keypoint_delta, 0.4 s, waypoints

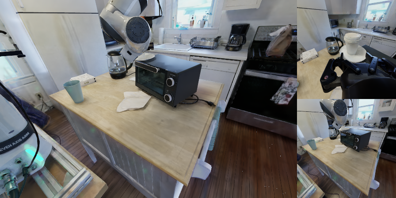R -58 133 726, -8 31 95, 100 1 8, 87. Camera 420, -2 54 84, 100 5 0

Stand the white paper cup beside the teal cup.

R492532599499496503509494501
